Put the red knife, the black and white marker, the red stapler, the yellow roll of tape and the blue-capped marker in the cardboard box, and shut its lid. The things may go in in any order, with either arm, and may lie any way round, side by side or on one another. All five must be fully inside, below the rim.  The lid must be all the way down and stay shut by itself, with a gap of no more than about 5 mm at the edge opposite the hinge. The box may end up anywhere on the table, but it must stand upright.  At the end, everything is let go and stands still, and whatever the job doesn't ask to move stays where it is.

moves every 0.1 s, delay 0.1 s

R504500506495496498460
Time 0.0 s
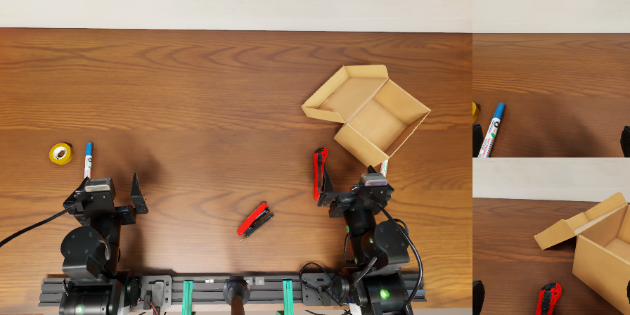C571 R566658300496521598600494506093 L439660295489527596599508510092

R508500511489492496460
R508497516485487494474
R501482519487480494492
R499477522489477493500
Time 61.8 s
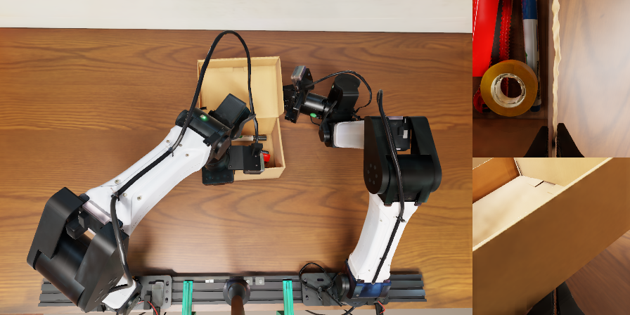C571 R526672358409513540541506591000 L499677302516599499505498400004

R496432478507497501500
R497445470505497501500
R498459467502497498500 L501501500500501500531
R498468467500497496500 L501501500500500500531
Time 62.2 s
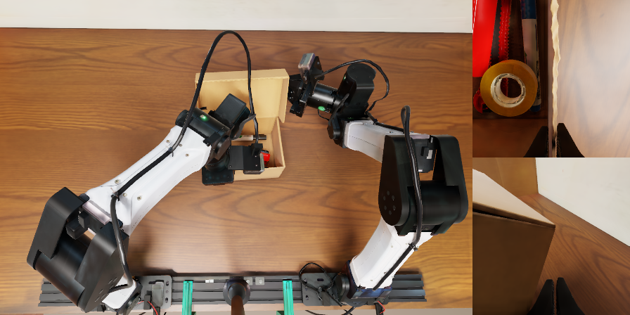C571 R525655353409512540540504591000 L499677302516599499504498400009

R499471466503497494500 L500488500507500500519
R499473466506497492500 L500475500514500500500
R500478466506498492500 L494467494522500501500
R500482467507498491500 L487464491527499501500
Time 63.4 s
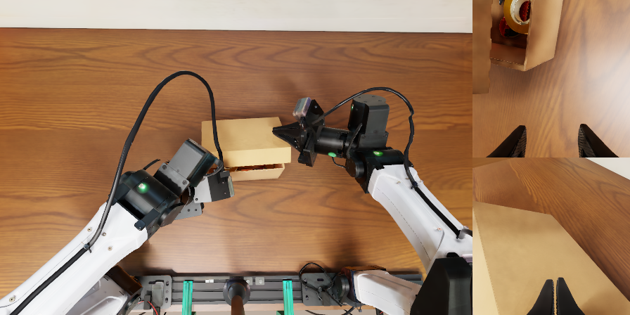C571 R525654318414539533538506592000 L479666290509595531521529407033

R501517484503500491500 L466496500504482501500
R502516489503500492500 L475497501504487502500
R502516492502500492500 L481498501503490502500
R502516493502500492500 L481499500502490502500
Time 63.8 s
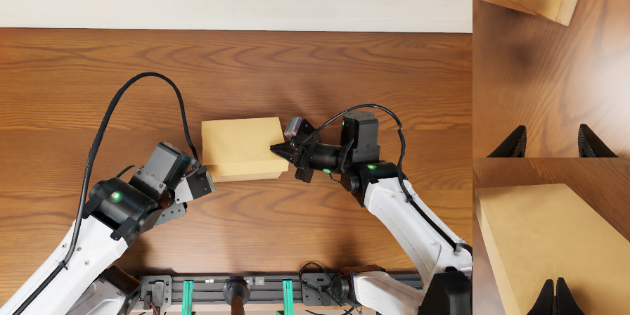C571 R525662312418548531538505592000 L470665289504594533535530411033

R502513495502500494500 L483498501503491502500
R502511496502500495500 L487498501503493502500
R501509498503499497500 L490498502503495502500
R501508499503499498500 L491499502502496502500
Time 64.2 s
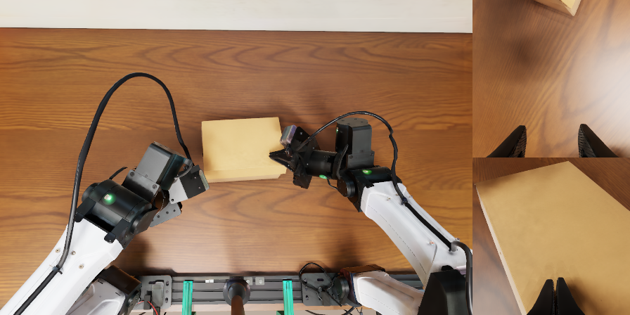C571 R525667310421553531539503592000 L467665289502594534539530413033

R501509499 L492499502502496502500
R501507499 L493499502502496502500
R500507499 L493499502502496502500
R500507499 L494499501502497502500
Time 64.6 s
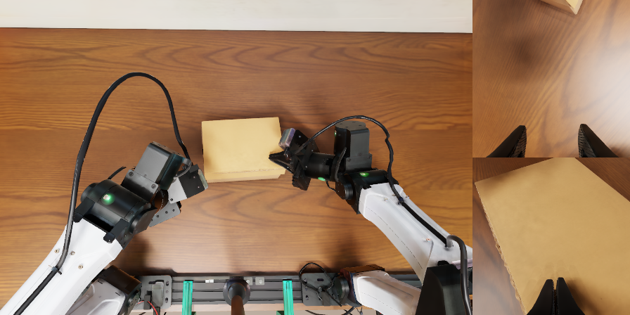C571 R525670310421553532539502592000 L467665289501594534540531414033

R500509498 L495499501502498501500
R500506498 L497499501
R500505498
R501505498
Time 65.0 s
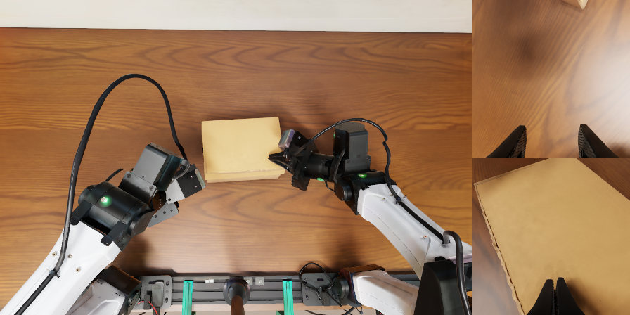C571 R525671310421552533538500592000 L465664289500593536542533415033

R501505498
R501505498
R501505498
R501505498
R501505498
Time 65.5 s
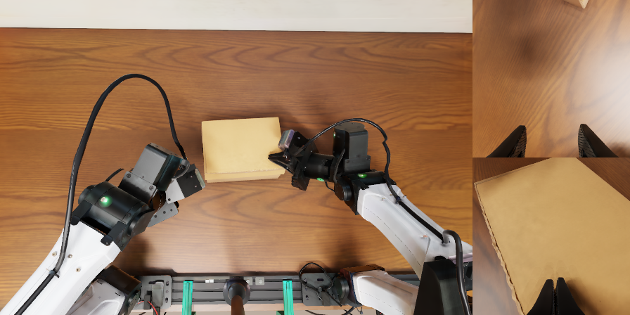C571 R525671310421552533538500593000 L465664289499593536542533415033

R503493498
R504481498
R514466500499500499540
R523453506503501500540
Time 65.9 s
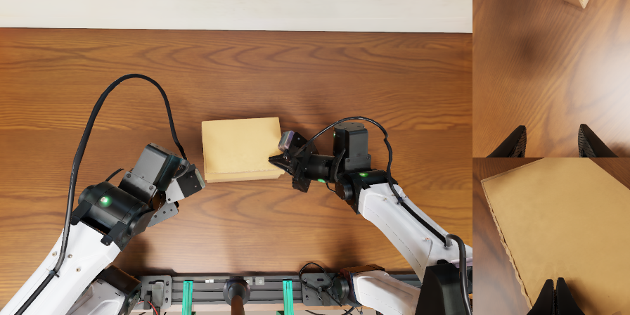C571 R526671307422555528537505593009 L465664289499593536542533415033

R526445514509500501522
R523443515513498502500
R516451512513497503500
R511459510513497503500
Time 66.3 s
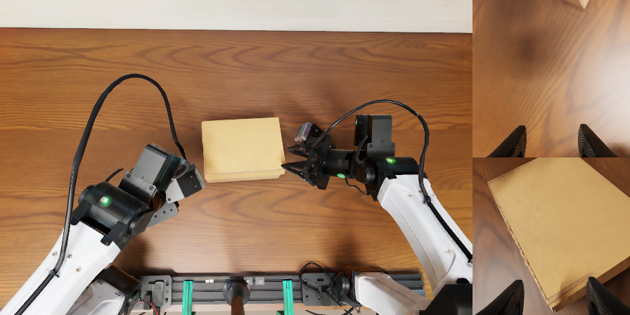C571 R534663307424559527540509591039 L465664289499593536542533415033

R506466508512497503500
R503471507511498503500
R501473507509499503500
R501474506508499503500
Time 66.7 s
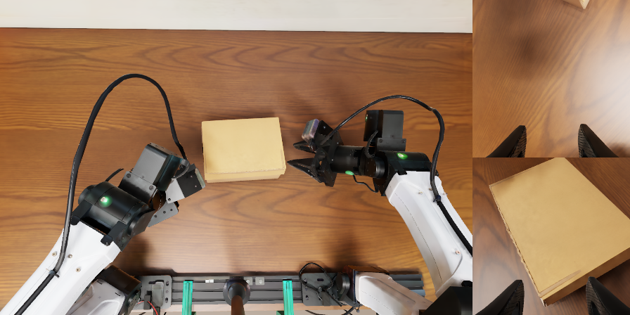C571 R536660308423558528538506592039 L465664289499593536542533415034

R501474506507500503500
R501474507508500503500
R500479505507500503500
R500488502503500502500
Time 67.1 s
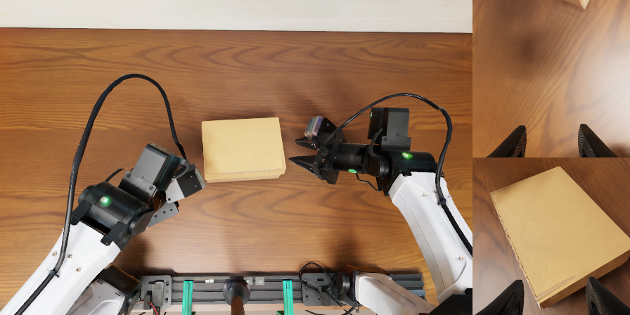C571 R536655309423556530538502593039 L465664289499593536542533415034

R500495502
R500498502
hold
hold
